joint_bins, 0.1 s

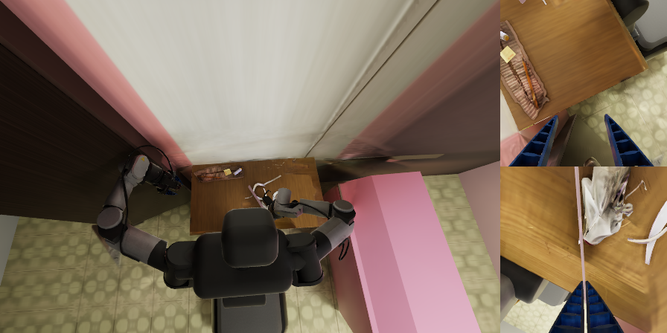R joints -38 -61 68 -124 120 -72 132, 161 -163 36, -19 13 -97, 46 -86 -20, 2. L joints -64 81 -68 -74 -56 -84 23, 340 336 206, -20 -43 -88, -91 43 0, 55. Camera 62 -34 1324, 32 -2 -95, -6 -100 0

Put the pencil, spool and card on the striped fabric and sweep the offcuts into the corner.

128 127 128 128 128 128 127 0 128 128 128 128 128 128 128 142
